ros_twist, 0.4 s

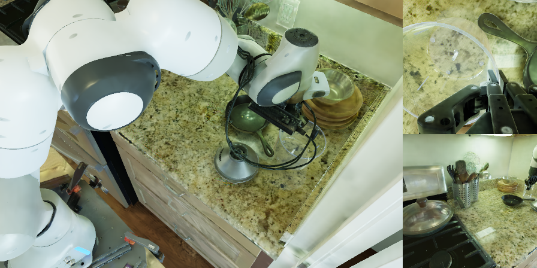R 623 -242 101, 10 -5 -99, 3 100 -5, 6. Camera 60 -422 852, 42 38 -83, 67 -74 0

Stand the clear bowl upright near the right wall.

twist: {linear: {x: 0.000, y: 0.000, z: 0.000}, angular: {x: 0.00, y: 0.00, z: -0.01}}
gripper: {position: 0.000}
